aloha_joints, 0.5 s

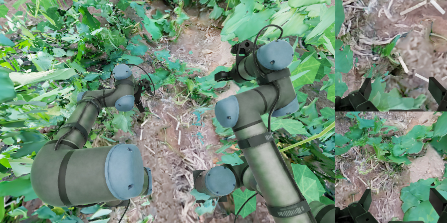R joints -71 -55 -112 -76 83 15, 378 -297 462, 47 2 -88, 2 -100 -1, 88. L joints -85 -86 -124 -57 82 70, 432 118 179, 5 -13 -99, -92 -40 0, 88. Camera -90 -13 1038, 48 -3 -87, -4 -100 1
[-1.492, -1.503, -2.169, -0.995, 1.438, 1.224, 1.00, -1.247, -0.953, -1.950, -1.334, 1.446, 0.263, 1.00]

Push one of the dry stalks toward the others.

[-1.525, -1.554, -2.199, -0.912, 1.528, 1.405, 0.39, -1.247, -0.953, -1.950, -1.334, 1.446, 0.263, 1.00]
